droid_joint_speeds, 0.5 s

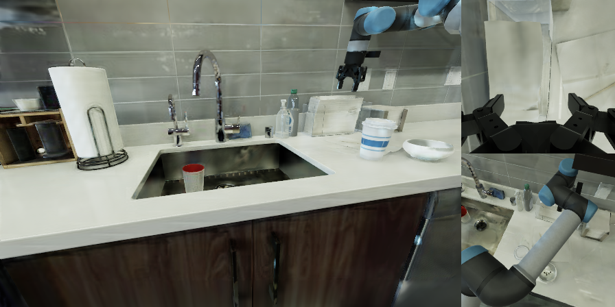R joints -220 -53 48 -93 -86 67, 693 -385 219, 15 -5 -99, -95 29 -15, 85. Camera 135 530 239, 84 -43 -33, -47 -88 -4

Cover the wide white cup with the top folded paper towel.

[0.00, 0.00, 0.00, -0.01, 0.00, 0.00, 0.00]
